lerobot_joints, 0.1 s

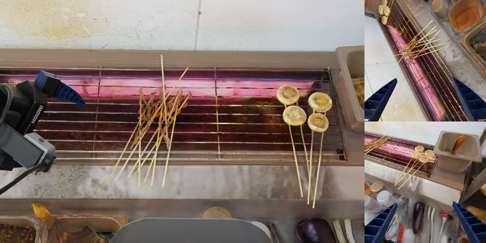R joints 62 -49 -69 -129 56 -57 43, 243 -411 290, 74 33 -59, 40 -92 -1, 102. L joints -48 85 -18 -113 -69 -71 1, 385 167 317, 24 -58 -78, -66 49 -57, 102. Camera 16 -4 1043, 47 -4 -88, -1 -100 4
{"right_j1.pos": 61.7, "right_j2.pos": -48.7, "right_j3.pos": -68.7, "right_j4.pos": -129.2, "right_j5.pos": 55.6, "right_j6.pos": -57.5, "right_j7.pos": 42.7, "right_grip.pos": 100, "left_j1.pos": -48.5, "left_j2.pos": 84.6, "left_j3.pos": -18.3, "left_j4.pos": -113.4, "left_j5.pos": -68.7, "left_j6.pos": -71.2, "left_j7.pos": 0.8, "left_grip.pos": 100}

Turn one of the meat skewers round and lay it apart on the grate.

{"right_j1.pos": 61.7, "right_j2.pos": -48.7, "right_j3.pos": -68.7, "right_j4.pos": -129.2, "right_j5.pos": 55.6, "right_j6.pos": -57.5, "right_j7.pos": 42.7, "right_grip.pos": 100, "left_j1.pos": -66.4, "left_j2.pos": 70.4, "left_j3.pos": -29.9, "left_j4.pos": -108.5, "left_j5.pos": -77.9, "left_j6.pos": -82.2, "left_j7.pos": 7.2, "left_grip.pos": 100}
